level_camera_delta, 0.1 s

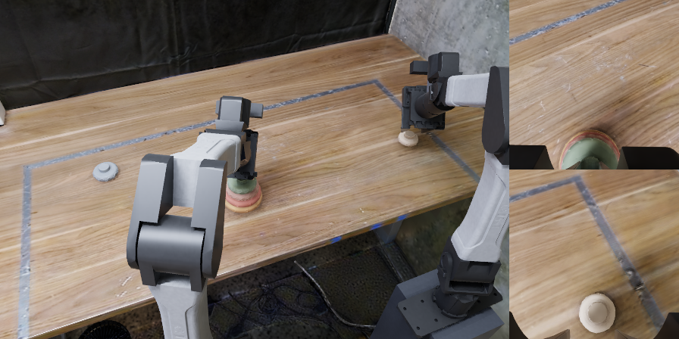R 404 684 798, 4 74 67, 100 0 -7, 48. L -30 664 620, 10 73 67, 99 -1 -14, 17. Camera 746, 0 72 69, 100 0 0

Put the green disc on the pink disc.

R500500500500500500499 L499503500499500501483
